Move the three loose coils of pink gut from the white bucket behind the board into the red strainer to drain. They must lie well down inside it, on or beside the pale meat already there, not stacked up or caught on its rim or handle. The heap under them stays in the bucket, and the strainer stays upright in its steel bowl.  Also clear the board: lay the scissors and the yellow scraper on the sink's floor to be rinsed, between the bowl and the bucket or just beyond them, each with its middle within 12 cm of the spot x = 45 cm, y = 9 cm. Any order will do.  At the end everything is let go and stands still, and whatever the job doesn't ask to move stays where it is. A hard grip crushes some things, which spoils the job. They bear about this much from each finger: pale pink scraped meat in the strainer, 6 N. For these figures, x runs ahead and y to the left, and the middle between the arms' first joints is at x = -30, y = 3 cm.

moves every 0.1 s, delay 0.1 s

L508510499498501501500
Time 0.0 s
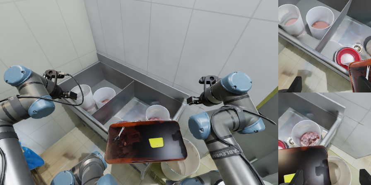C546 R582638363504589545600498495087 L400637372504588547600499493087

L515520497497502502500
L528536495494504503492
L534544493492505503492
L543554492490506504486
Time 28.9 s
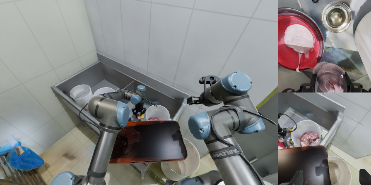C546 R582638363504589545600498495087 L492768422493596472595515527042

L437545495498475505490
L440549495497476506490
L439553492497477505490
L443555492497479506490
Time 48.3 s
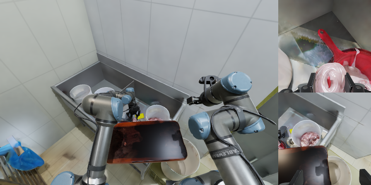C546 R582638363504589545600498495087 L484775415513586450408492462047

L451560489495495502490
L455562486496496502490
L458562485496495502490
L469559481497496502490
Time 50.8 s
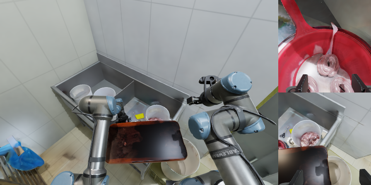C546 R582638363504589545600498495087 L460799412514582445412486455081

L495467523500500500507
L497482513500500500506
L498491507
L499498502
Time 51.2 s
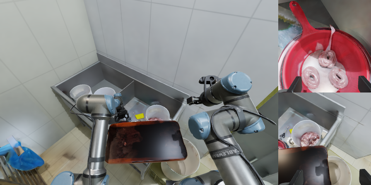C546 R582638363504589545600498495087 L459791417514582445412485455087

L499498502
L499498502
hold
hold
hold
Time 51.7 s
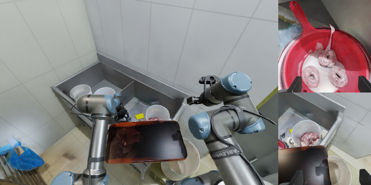C546 R582638363504589545600498495087 L459791418514582445412486455087

hold
hold
hold
hold
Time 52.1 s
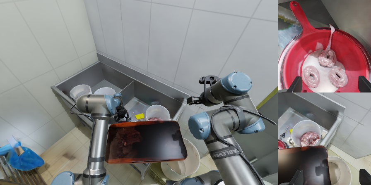C546 R582638363504589545600498495087 L459791418514582445412486455087

hold
hold
hold
hold
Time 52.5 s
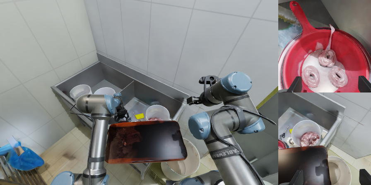C546 R582638363504589545600498495087 L459791418514582445412486455087

hold
hold
hold
hold
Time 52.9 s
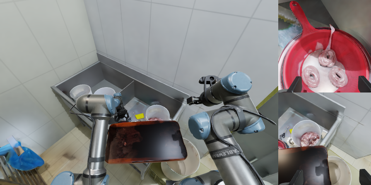C546 R582638363504589545600498495087 L459791418514582445412486455087

done
